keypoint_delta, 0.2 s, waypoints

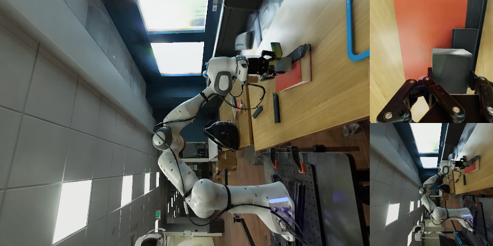R 744 421 -488, -4 100 5, -28 4 -96, 58. Camera 516, 96 -4 -28, 4 100 0

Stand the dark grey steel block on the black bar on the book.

R499489480498503448520497525
